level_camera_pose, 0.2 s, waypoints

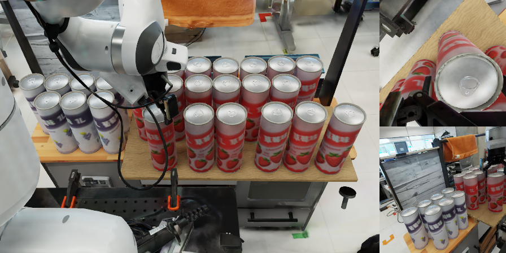R -109 643 617, 0 100 -1, -68 0 74, 88. Camera 908, -3 75 67, 100 4 0
R473661404500600499432500574088

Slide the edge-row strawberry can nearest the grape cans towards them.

R473663404500600500432500573089
